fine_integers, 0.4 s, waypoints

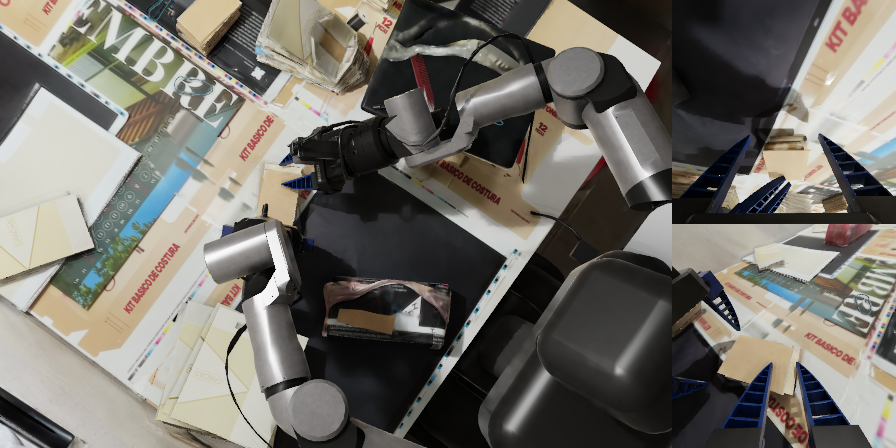R 547 -27 46, 56 57 -60, 67 -74 -8, 34. L 505 81 40, 7 -16 -99, 90 44 -1, 100. Camera 354 109 1352, 5 -8 -100, -82 -57 1
54676,-2743,4615,-23641,-8561,-11296,3412,50526,8137,4014,15899,25375,-1449,9969

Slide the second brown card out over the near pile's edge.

54603,-2491,4939,-23591,-8548,-11321,3426,50608,8051,4030,15902,25372,-1433,9980
